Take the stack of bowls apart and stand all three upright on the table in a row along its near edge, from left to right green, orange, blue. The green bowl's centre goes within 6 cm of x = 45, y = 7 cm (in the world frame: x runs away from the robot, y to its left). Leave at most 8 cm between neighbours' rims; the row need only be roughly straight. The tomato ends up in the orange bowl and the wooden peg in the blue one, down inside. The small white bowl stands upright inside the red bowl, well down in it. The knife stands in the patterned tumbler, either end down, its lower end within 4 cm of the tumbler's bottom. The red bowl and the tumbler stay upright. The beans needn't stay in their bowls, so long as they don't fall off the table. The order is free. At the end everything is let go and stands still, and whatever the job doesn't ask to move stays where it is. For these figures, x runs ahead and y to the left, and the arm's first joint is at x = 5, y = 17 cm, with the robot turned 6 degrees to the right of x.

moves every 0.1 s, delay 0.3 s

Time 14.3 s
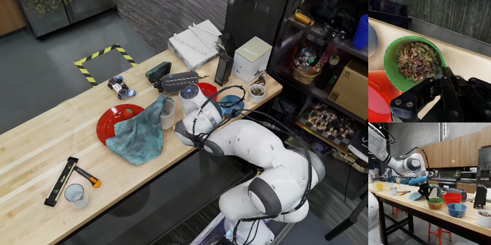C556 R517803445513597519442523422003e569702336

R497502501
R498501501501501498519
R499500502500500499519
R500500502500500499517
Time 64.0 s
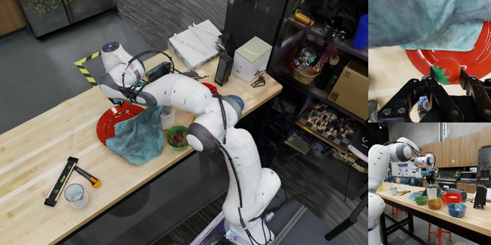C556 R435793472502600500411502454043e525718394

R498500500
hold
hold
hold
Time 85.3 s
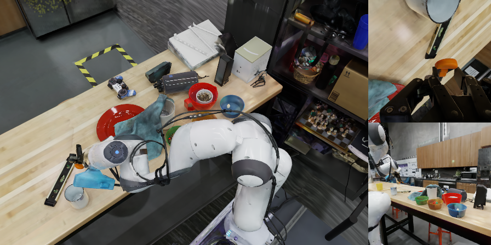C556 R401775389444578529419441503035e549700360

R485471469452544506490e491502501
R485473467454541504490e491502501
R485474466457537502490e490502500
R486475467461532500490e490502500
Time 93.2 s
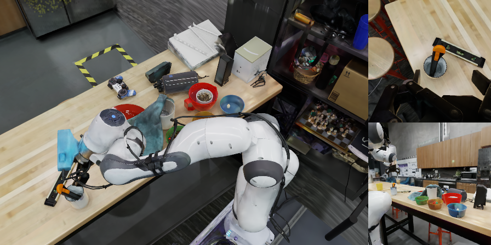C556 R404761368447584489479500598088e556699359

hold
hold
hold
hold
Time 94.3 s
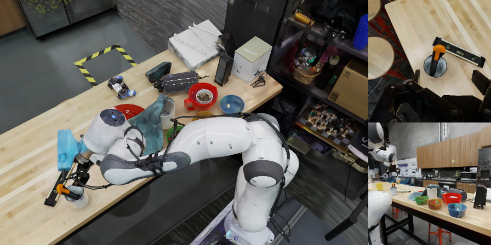C556 R404761368447584489479500598088e556699359

done
